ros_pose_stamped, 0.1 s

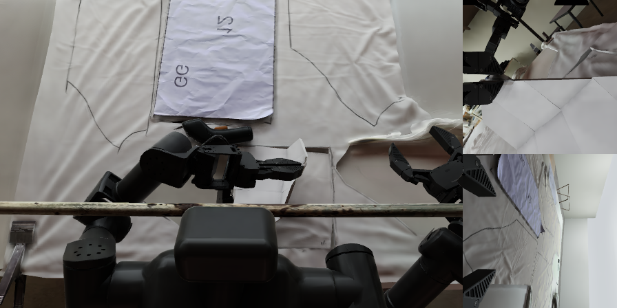R 376 -443 217, 89 38 -25, 40 -92 2, 108. L 295 -176 163, 12 -93 -34, 74 31 -60, 10. Camera 16 -15 1096, 32 0 -95, 1 -100 0
right_pose: {position: {x: 0.3763, y: -0.4426, z: 0.2169}, orientation: {x: -0.772, y: -0.166, z: -0.602, w: 0.117}}
right_gripper: {position: 0.1078}
left_pose: {position: {x: 0.2950, y: -0.1760, z: 0.1627}, orientation: {x: 0.300, y: 0.761, z: -0.504, w: 0.278}}
left_gripper: {position: 0.0097}

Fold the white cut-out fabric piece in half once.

left_pose: {position: {x: 0.2954, y: -0.1762, z: 0.1634}, orientation: {x: 0.299, y: 0.761, z: -0.504, w: 0.278}}
left_gripper: {position: 0.0100}
